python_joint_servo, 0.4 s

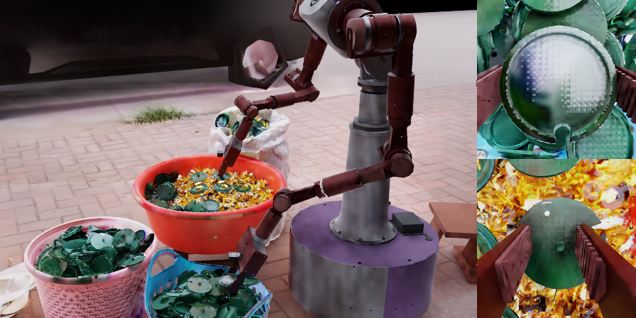R joints 147 -65 -123 -94 6 73 44, 382 -311 441, 42 -15 -90, -18 -98 8, 32. L joints 49 92 -78 -73 13 40 -19, 403 373 346, 50 -1 -87, -1 -100 0, 76. Camera 541 1834 1284, -10 -93 -34, -99 11 0
right.servo_j([2.563, -1.134, -2.152, -1.633, 0.103, 1.271, 0.767])
right.gripper.move(0.032)
left.servo_j([0.850, 1.612, -1.356, -1.268, 0.234, 0.697, -0.333])
left.gripper.move(0.076)

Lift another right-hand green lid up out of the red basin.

right.servo_j([2.563, -1.137, -2.152, -1.628, 0.103, 1.273, 0.764])
right.gripper.move(0.000)
left.gripper.move(0.092)
